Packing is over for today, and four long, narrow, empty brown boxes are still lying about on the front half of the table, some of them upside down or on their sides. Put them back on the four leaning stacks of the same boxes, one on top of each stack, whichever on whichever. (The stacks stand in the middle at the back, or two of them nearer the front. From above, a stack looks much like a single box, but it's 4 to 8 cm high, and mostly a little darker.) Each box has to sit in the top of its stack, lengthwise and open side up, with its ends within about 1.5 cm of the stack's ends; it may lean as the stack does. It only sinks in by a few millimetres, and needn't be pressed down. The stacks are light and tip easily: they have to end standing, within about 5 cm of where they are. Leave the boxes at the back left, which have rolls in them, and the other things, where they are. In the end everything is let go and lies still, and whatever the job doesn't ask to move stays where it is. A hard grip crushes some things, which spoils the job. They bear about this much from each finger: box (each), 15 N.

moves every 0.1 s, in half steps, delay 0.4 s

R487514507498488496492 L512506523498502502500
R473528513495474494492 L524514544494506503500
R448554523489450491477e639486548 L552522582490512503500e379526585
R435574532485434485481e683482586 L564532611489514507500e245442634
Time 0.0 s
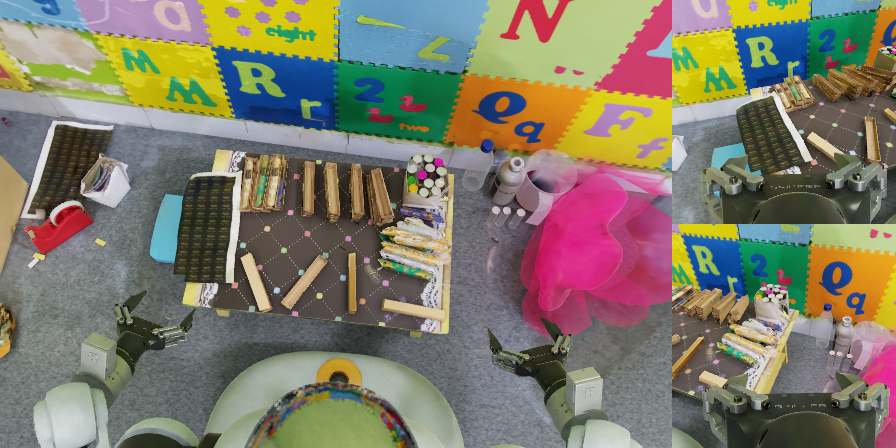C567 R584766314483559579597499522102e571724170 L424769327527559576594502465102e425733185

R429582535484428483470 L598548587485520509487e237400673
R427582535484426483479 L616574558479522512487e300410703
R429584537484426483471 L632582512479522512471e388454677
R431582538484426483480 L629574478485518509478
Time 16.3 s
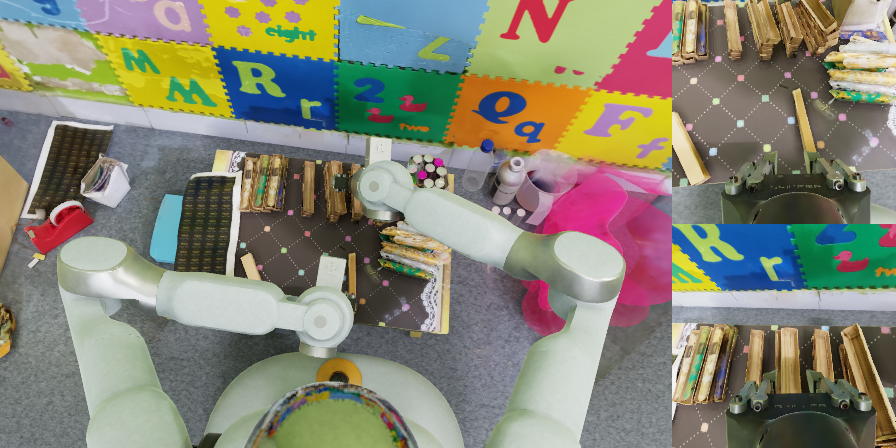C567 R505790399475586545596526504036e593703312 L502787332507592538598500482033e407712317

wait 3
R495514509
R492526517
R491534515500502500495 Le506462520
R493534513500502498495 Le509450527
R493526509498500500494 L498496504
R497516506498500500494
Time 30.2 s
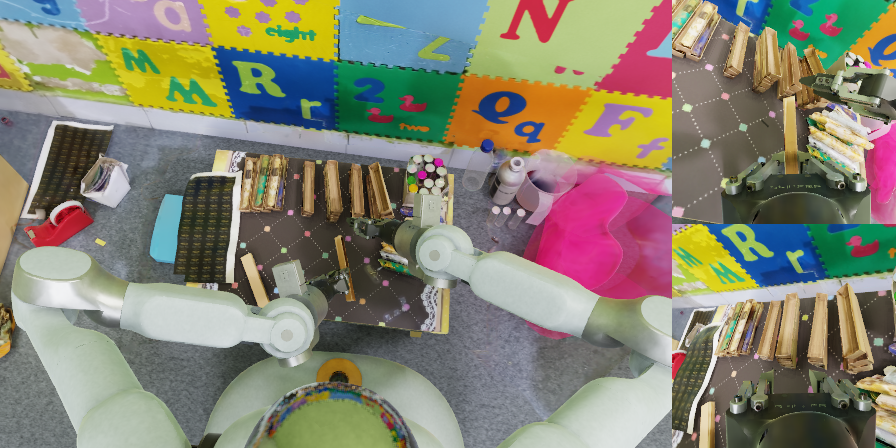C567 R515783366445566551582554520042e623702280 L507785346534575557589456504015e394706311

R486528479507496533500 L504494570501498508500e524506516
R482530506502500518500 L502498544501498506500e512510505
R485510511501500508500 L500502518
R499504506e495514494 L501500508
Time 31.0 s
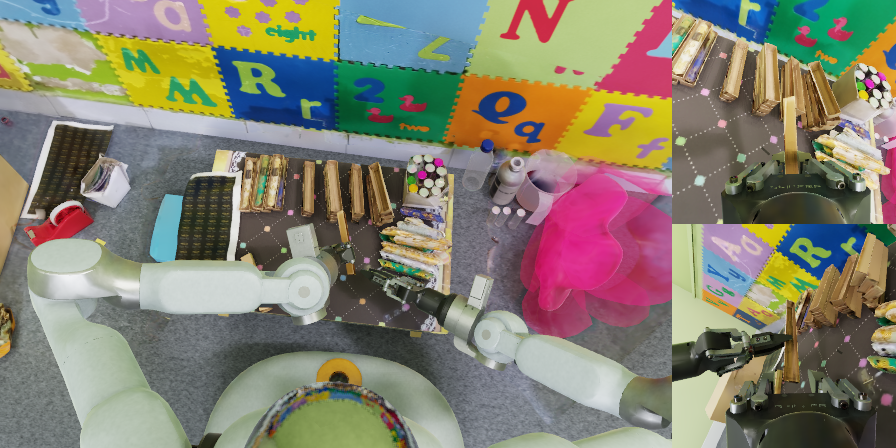C567 R517785346418526551547582532039e629708260 L508786360527579555593463506015e399707314

R502498502
hold
hold
hold
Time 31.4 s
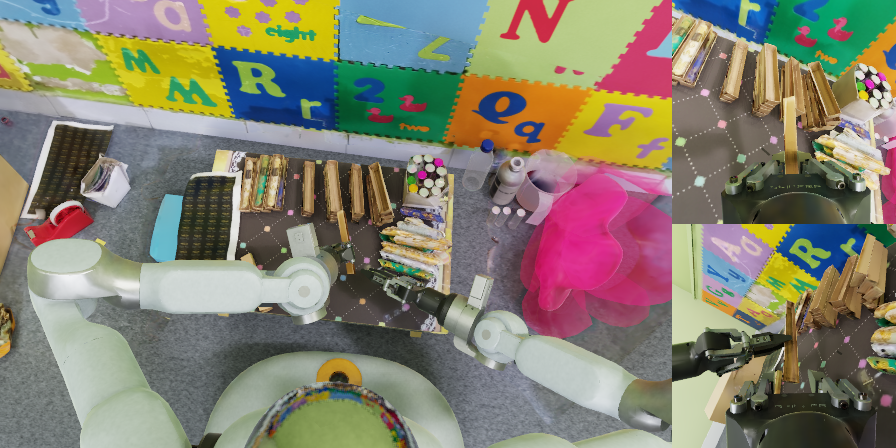C567 R517785346418526551547582532039e629709259 L508786361527579555593463506015e399707314

hold
R500502500497500506500
R502506502495502512500
R502508502495502512500
R500508500495502511500
R500504502
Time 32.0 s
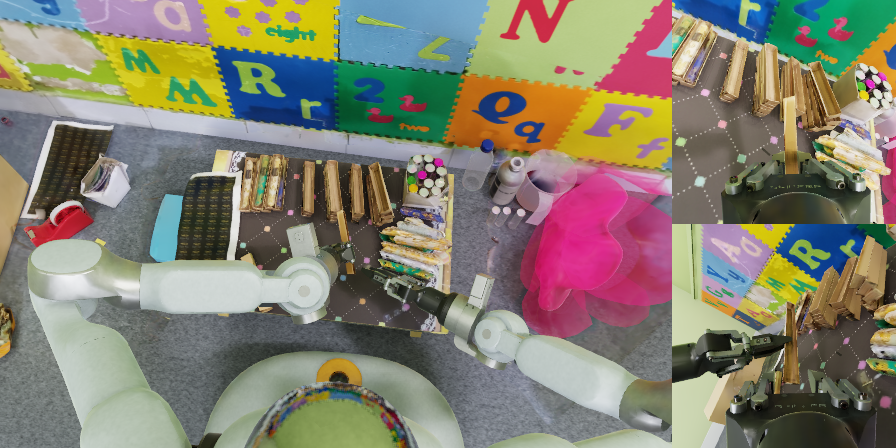C567 R517785346418526551546583531039e629709259 L508786361527579555593464506015e399708314

hold
hold
hold
hold
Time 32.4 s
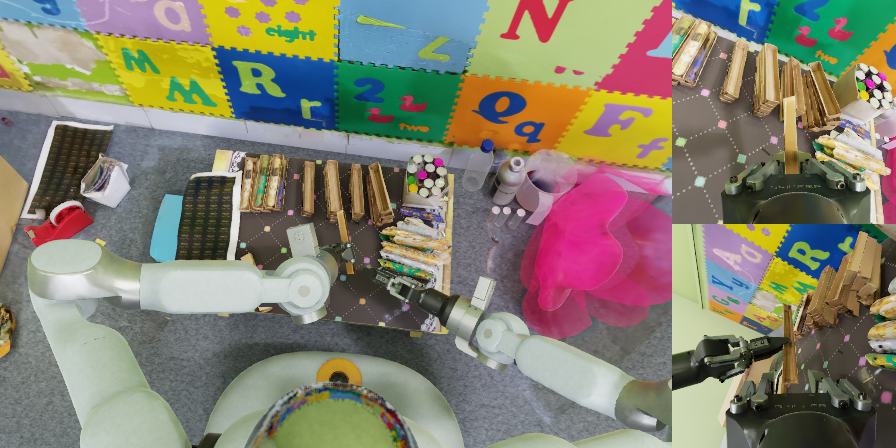C567 R518786346417522552540587528039e629711259 L508786361527579555593464506015e399708314

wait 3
R494502503502500496500
R488502505501500492500
R477500510503500492500
R469500515503500494500
R465504517502500498495
R468504519500500500495
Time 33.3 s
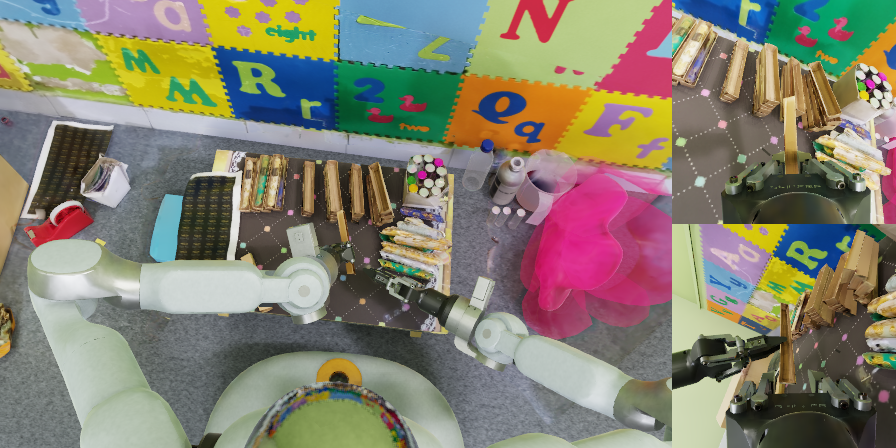C567 R517787347418524552543586528039e628712260 L508786361527579555593464506015e399708314

R479506516500500500494
R489502511502500500494
R497502506500500498494
R500500504500500498494
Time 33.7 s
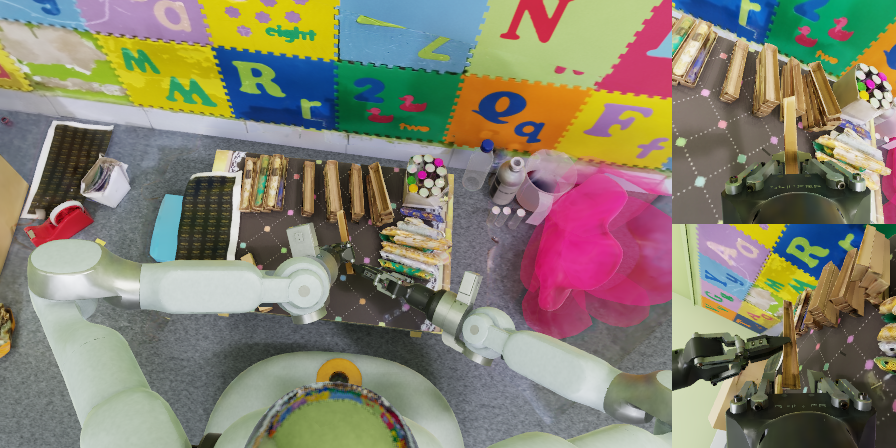C567 R510788350419525552544585528036e626714263 L508786361527579555593464506015e399708314

R500500502502500500494
R500500502502500500494
R500500500500500500494
R500500500500500500494
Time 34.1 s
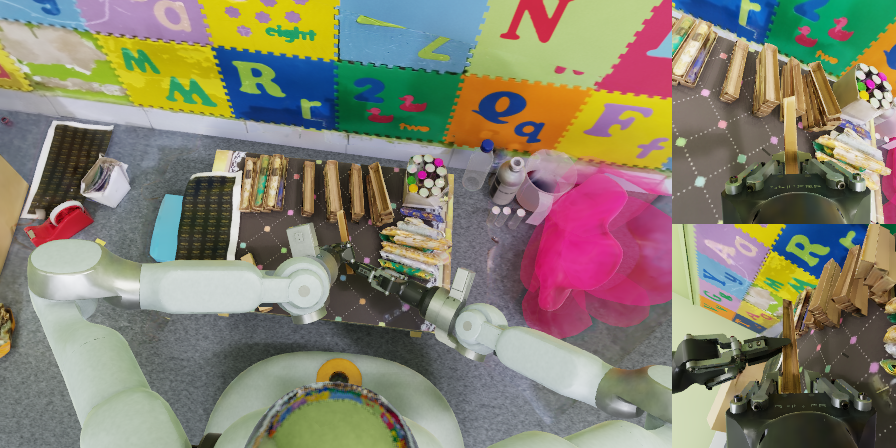C567 R509788351419525552545585528029e625715264 L508786361527579555593464506015e399708314

R500500500500500500494
R500500500500500500494
R500500500500500500495 L500500500500500500514
R500500500500500500495 L500500500500500500513
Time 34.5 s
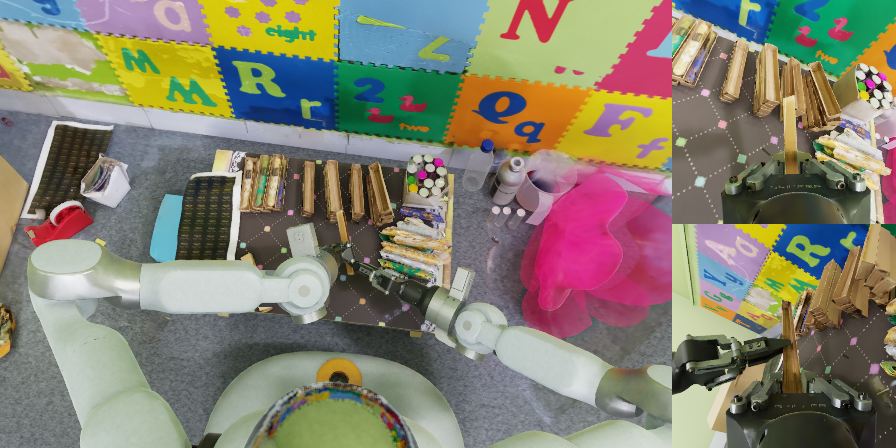C567 R509788351419525552545585529022e625715264 L508786361527579555593464506015e399708314

R500500500500500500507 L493480485500500500509
L485458471
L458466462494498503500
L430486460487492509500
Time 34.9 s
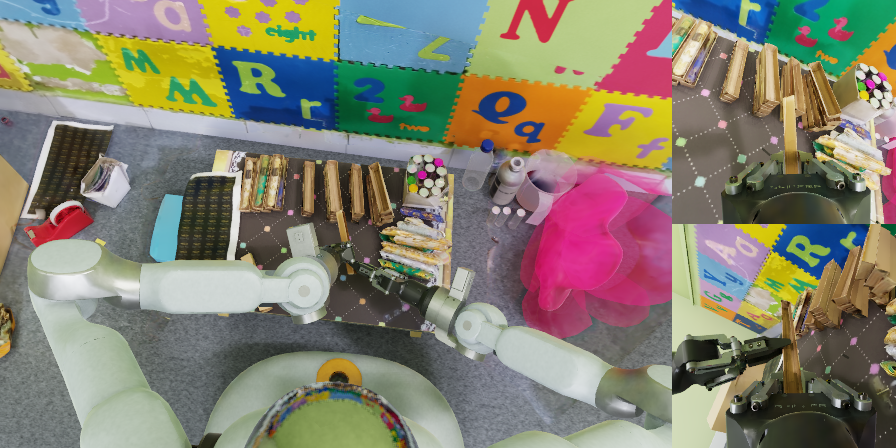C567 R509788351419525552545585529021e625715264 L508786361527579555593464506025e398707313

R502498518495502488500 L396518465479486516508
R503496536490504479500 L383538471476484518508e454494458
R505480572485506463500e499482530 L369550474474482522510e456498456
R509478600477508446500e483486560 L371554472474480522507
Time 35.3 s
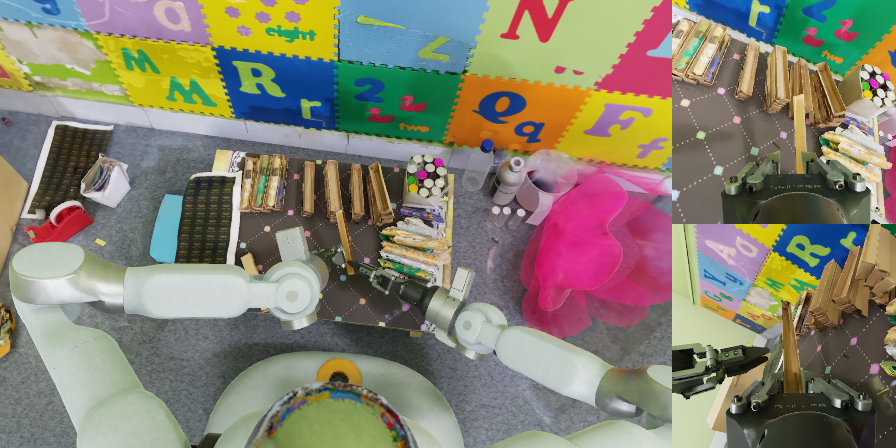C567 R509788351419525552545585529021e625715265 L498782354521583551594469512026e392704310

R499452617479506444500 L390556480476482520506
R492452615479506444500 L410560482478484518500
R495462603481506451500 L441550487485488513500
R498468591486504461500 L465536491491492509500
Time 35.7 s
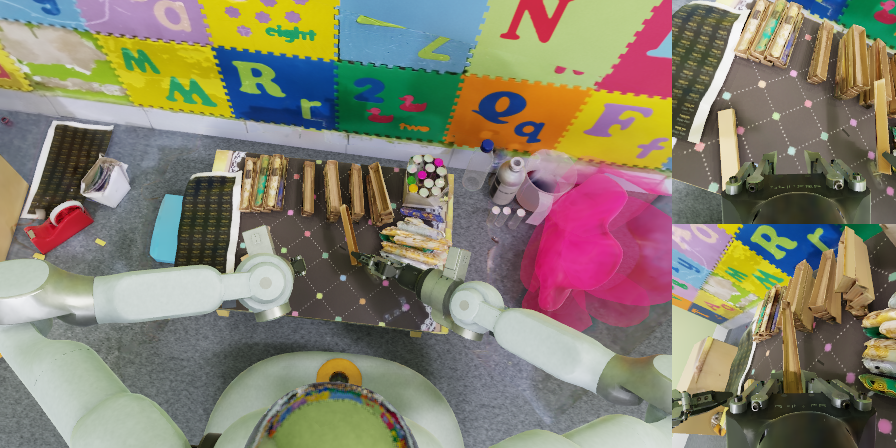C567 R512792363434556550570571513021e622712273 L472792348502593536595487528037e385702303

R504480564491504473500e442488570 L488518495494496503500
R502486542494504482500e460490546 L500508496
R500498518497502492500 Le503484510
R499498508 Le503484510
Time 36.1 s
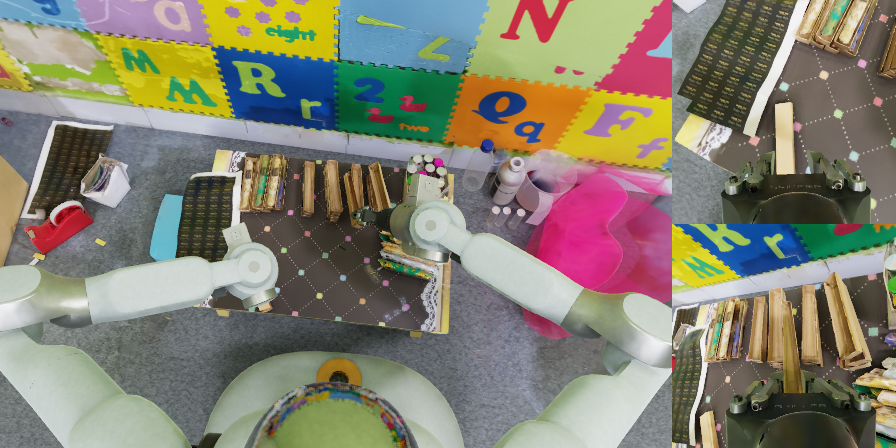C567 R512786382462583540591542500021e612710293 L458801346490596525593500537040e383702301

R504504500
hold
hold
hold
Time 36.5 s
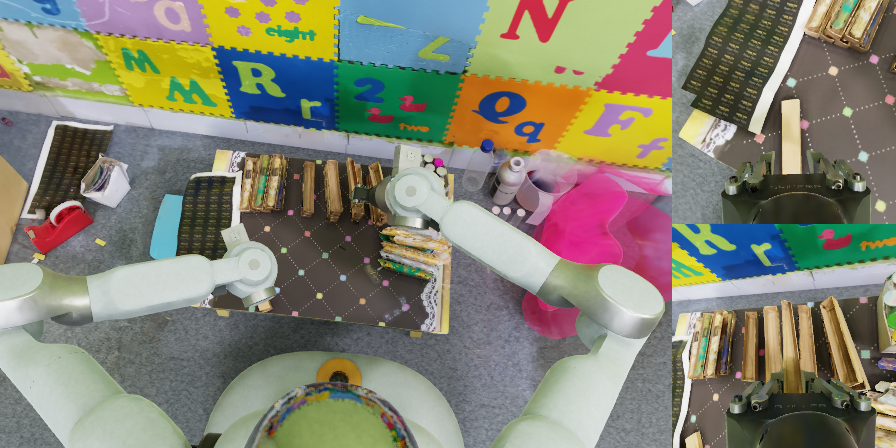C567 R512784387469587539594535498021e605708301 L457802345490597524592501538040e383701302

hold
hold
hold
hold
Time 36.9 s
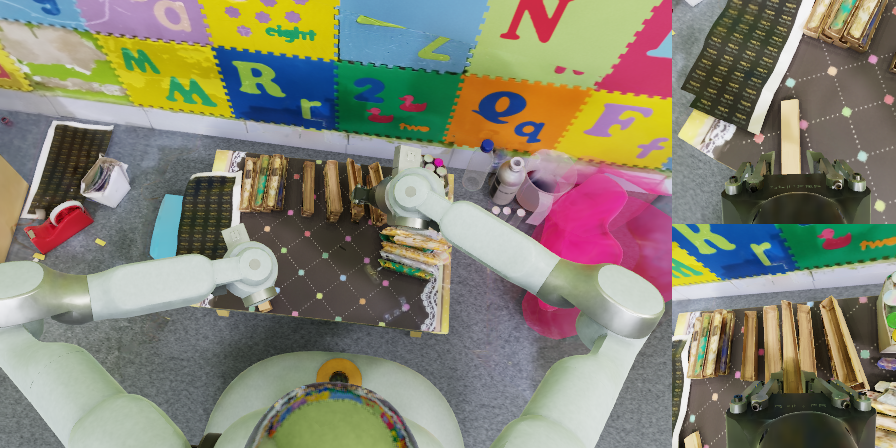C567 R512784387469587539594535498021e605708301 L458802345490597524593500538040e383701302

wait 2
R509510509 L498516504
R518518518500502500500 L499532508
R518532516 L495540507500500500495
R509542509500504498500 L492538505500502500495
R500538500 L492526503498500502494
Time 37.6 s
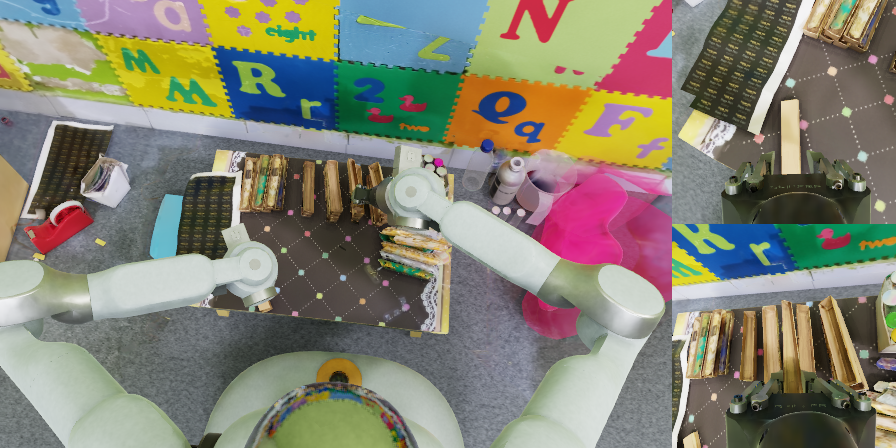C567 R513785388468587539594535498021e605708301 L458803346490597524593500538040e384701302

R491526495 L496516500498500502494
R492512497 L498508500500500500494
R494504499e499492506 L498506498500500500494
R494500501500500500514e501488506 L498502498500500500494e503490506
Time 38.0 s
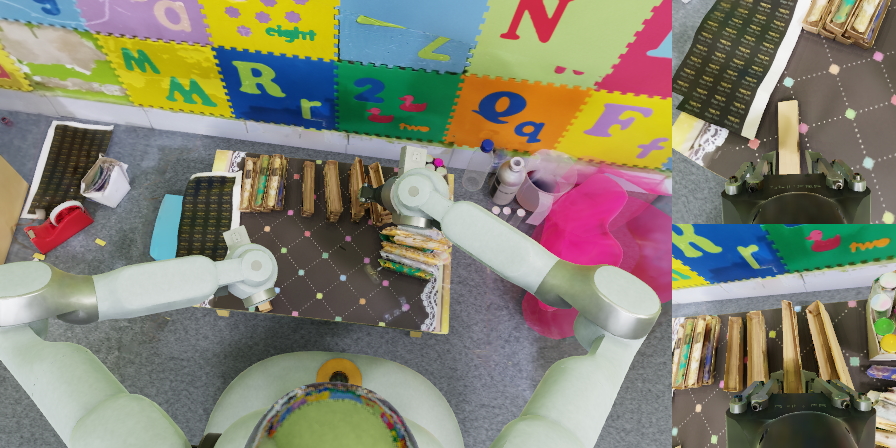C567 R516792390471587540594534496021e604710301 L457810347490597524593500538036e385703303

R496496502500500500509 L496502498500500502494e503488508
R496496500500500502505 L496500500500500502494
R496498498 L500500500500500500495
R496498498 L500474500500500500495
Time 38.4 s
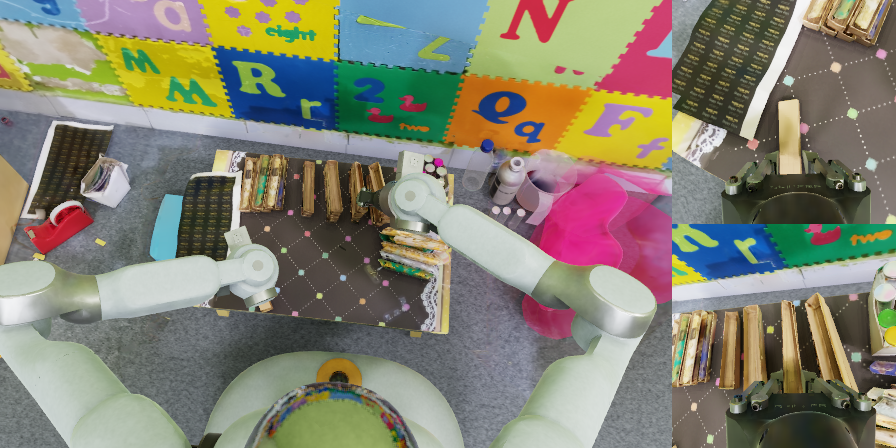C567 R516794390471587539594533496024e604710301 L458811347491597524593500538028e385703303

R498498500 L498448500500500500507
Re501484508 L527426512508502479500
Re501482508 L552422517512504461500
L560438515516506450500
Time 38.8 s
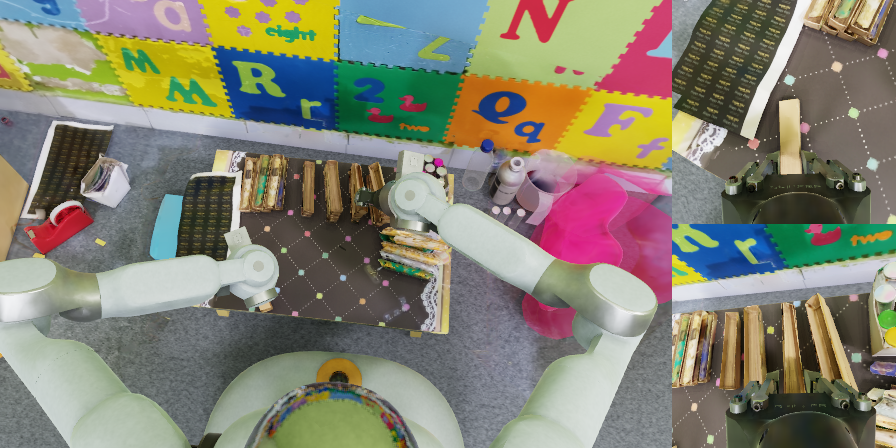C567 R516794390470587539594534496030e604709301 L457810347490597523593501538027e384701302

L566454518517506446500
L543476504509504463500
L524486502504502478500
L514492501503500490500
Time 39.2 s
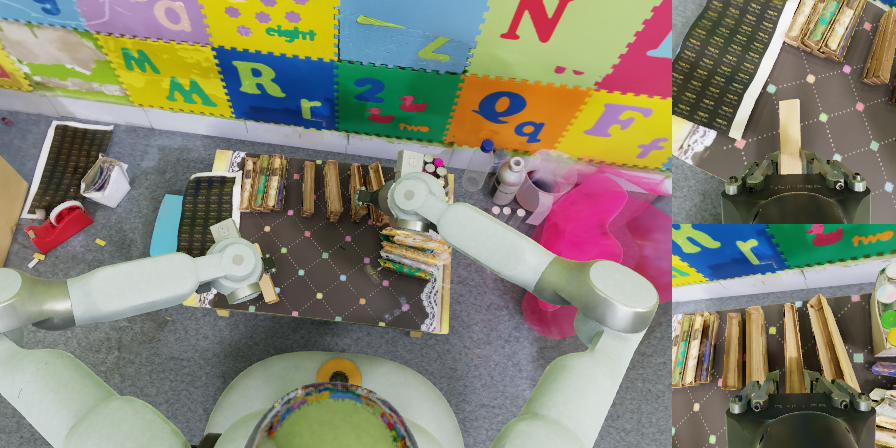C567 R515793390470587540594534496030e604708302 L467795351515594532591474534027e377696295

hold
L502500496
hold
hold
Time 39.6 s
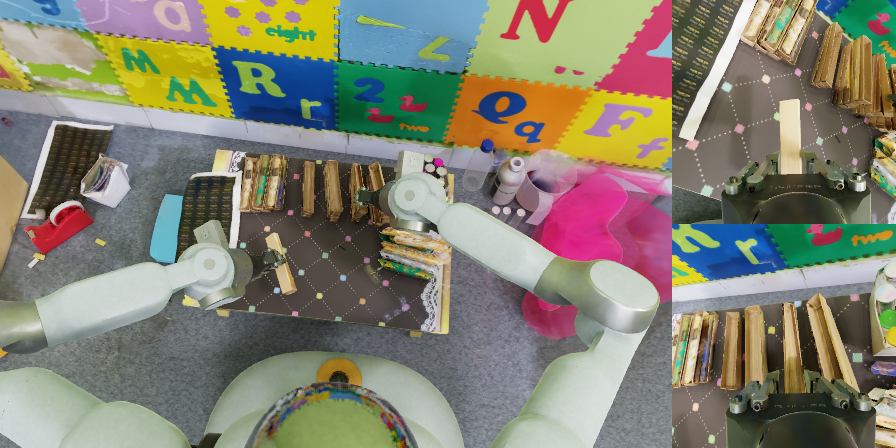C567 R515793390470587539594534496030e604707302 L473791352533587536584456530027e372694287

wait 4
R505480491 L514492505503502490500
R512460483 L529486509506502477500
R515446463503502516500 L547480514512502457500
R511442443505502534500 L564472520517504442500
R511462421507506554505 L564476518516504438500
